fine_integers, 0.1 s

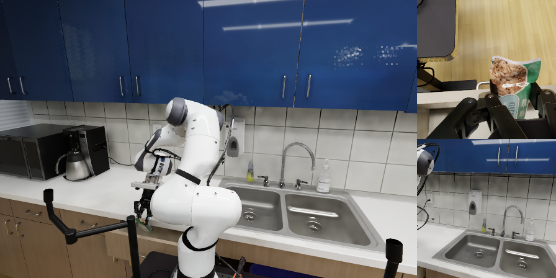R 276 373 224, -62 0 -79, 0 100 0, 39. Camera -513 -185 878, 93 27 -25, 27 -96 0
27563,37310,22365,-2,-24759,3,3884

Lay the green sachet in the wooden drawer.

29376,38364,16936,234,-26551,39,0
